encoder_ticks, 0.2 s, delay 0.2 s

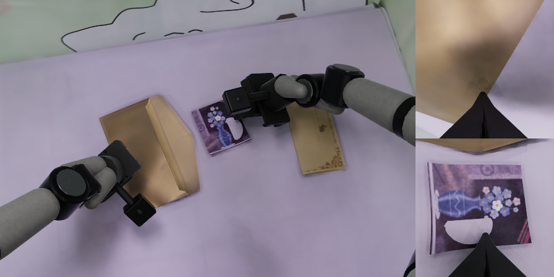R joints -53 29 -78 -59 18 -13 -42, 479 -65 14, 2 59 -81, 98 16 15, 0. L joints -53 57 -85 -102 -49 0 -33, 403 181 21, 34 -13 -93, -47 84 -29, 0. Camera 24 71 1092, 36 -6 -93, -16 -99 0
1450,2373,1163,1376,2248,1901,1568,0,1444,2692,1077,893,1487,2046,1672,0

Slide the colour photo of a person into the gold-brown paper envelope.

1446,2350,1142,1339,2257,1949,1601,0,1450,2686,1080,899,1485,2047,1680,0
